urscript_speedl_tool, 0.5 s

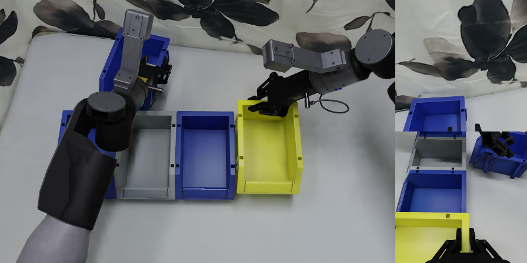R 116 727 358, -70 71 0, 1 2 100, 11. L -92 737 463, 20 59 79, 96 3 -26, 37. Camera 850, 0 93 38, 100 0 0

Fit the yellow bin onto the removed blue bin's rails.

speedl(in_tool([-0.013, 0.000, 0.012, 0.00, 0.00, 0.00]), a=5) # right
rq_move(255) # right
speedl(in_tool([0.000, 0.000, 0.000, 0.00, 0.00, 0.00]), a=5) # left
rq_move(119) # left
